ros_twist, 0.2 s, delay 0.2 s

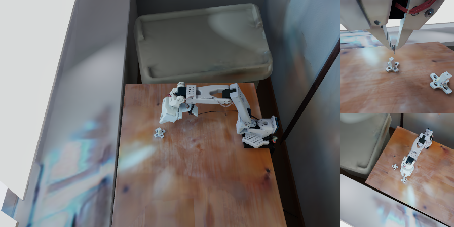R 304 -21 74, 39 -2 -92, -4 -100 0, 3. Camera 267 555 915, 1 -58 -82, -100 -2 0

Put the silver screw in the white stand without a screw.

twist: {linear: {x: 0.010, y: 0.009, z: -0.019}, angular: {x: 0.01, y: 0.01, z: 0.01}}
gripper: {position: 0.000}
